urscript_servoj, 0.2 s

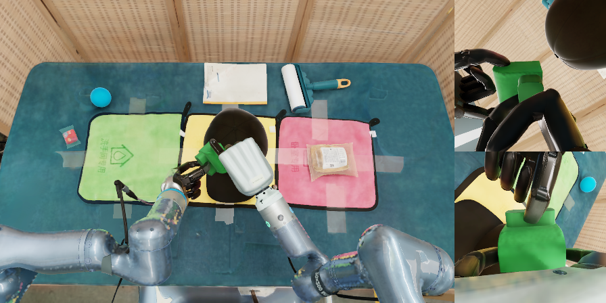R joints 71 -97 -10 -84 -53 93 -29, 467 -13 209, 36 54 -76, 58 51 64, 64, tips -15 90 124, -26 142 138, -35 86 99, -47 84 79, -64 80 73. L joints -68 -97 -55 -99 -37 86 -15, 461 25 182, 83 -56 5, 39 51 -77, 11, tips 24 97 103, 49 116 126, 46 83 83, 57 81 65, 70 83 52. Camera 219 -32 851, 38 2 -93, 3 -100 -1
servoj([1.2461, -1.6969, -0.1786, -1.4674, -0.9195, 1.6221, -0.5111]) # right
rq_move(85) # right
set_thumb([-0.015, 0.090, 0.124]) # right
set_index([-0.026, 0.142, 0.138]) # right
set_middle([-0.035, 0.086, 0.099]) # right
set_ring([-0.047, 0.084, 0.079]) # right
set_little([-0.064, 0.080, 0.073]) # right
servoj([-1.1833, -1.6923, -0.9570, -1.7249, -0.6530, 1.4968, -0.2611]) # left
rq_move(225) # left
set_thumb([0.024, 0.097, 0.103]) # left
set_index([0.049, 0.116, 0.126]) # left
set_middle([0.046, 0.083, 0.083]) # left
set_ring([0.057, 0.081, 0.065]) # left
set_little([0.070, 0.083, 0.052]) # left

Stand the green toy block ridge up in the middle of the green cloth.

servoj([1.2453, -1.7021, -0.1789, -1.4542, -0.9183, 1.6300, -0.4982]) # right
rq_move(11) # right
set_thumb([-0.017, 0.084, 0.129]) # right
set_index([-0.025, 0.151, 0.137]) # right
servoj([-1.1832, -1.6910, -0.9551, -1.7206, -0.6610, 1.5070, -0.2609]) # left
rq_move(255) # left
